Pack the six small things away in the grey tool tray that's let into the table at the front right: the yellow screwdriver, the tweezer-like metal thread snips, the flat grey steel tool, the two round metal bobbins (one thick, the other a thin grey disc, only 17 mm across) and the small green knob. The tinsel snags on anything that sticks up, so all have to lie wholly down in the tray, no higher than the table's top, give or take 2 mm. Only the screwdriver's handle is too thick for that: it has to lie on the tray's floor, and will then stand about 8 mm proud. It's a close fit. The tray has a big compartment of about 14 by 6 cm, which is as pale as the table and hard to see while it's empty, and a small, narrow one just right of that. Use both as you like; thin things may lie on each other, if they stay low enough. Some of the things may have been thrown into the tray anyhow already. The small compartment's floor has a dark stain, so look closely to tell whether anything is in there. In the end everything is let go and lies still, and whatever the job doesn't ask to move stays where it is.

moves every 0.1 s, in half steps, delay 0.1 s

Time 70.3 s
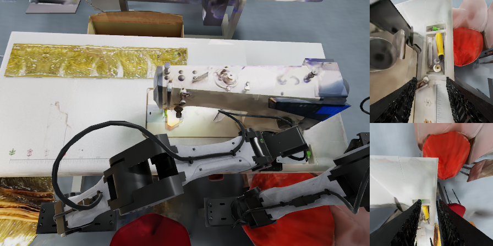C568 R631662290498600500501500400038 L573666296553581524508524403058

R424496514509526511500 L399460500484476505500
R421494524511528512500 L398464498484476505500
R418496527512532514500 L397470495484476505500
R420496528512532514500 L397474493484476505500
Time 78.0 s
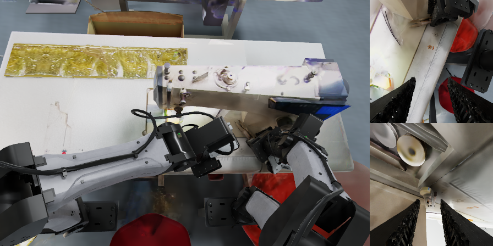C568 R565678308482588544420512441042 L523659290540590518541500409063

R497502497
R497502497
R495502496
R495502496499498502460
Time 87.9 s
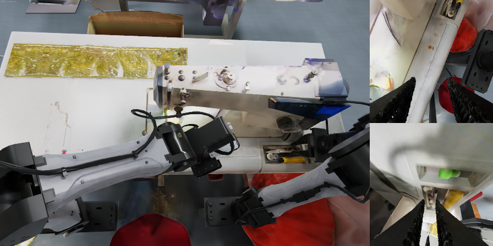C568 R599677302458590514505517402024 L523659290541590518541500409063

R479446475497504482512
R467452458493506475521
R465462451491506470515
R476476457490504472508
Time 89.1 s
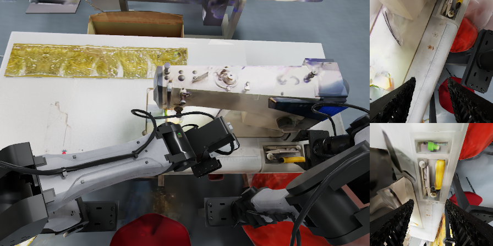C568 R592665295483597516503517402067 L523659290541590518541500409063

R502494480494500479500
R505498483495500484500
R507500485494500486500
R507502485495500488500
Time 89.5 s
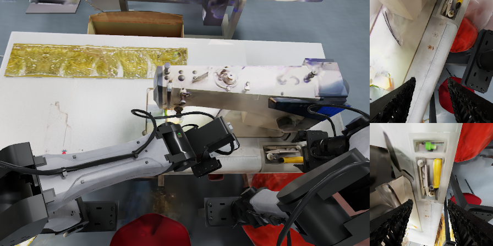C568 R592664294487598516503516401069 L523659290541590518541500409063

R506502487495500488500
R506500487495500488500
R505498489497500491500
R504498493498500493500
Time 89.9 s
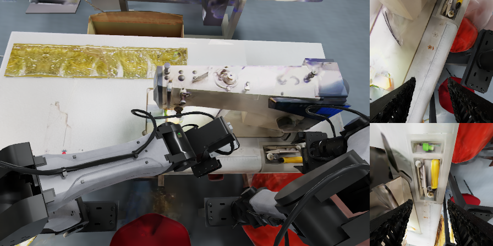C568 R592665293490598514504515401069 L523659290541590518541500409063

R503500497
hold
hold
hold
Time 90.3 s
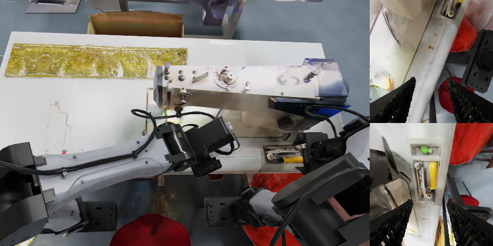C568 R592665292493599514504514401069 L523659290541590518541500409063

hold
hold
hold
hold
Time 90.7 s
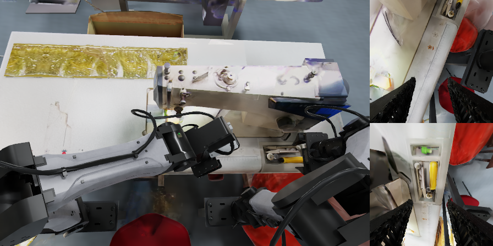C568 R592665292493599513504514401069 L523659290541590518541500409063

hold
hold
hold
hold
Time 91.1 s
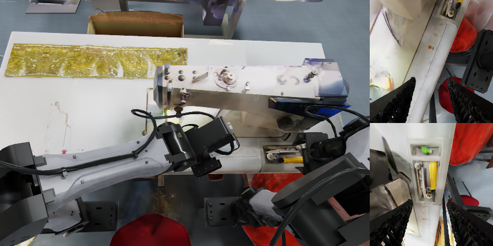C568 R592665292493599513504514401069 L523659290541590518541500409063

hold
hold
hold
hold
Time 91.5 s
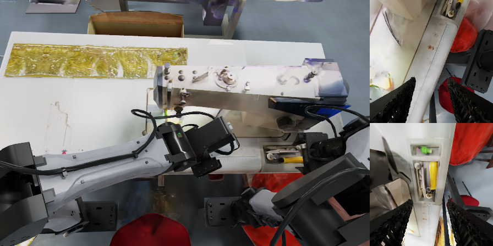C568 R592665292493599513504514401069 L523659290541590518541500409063

done
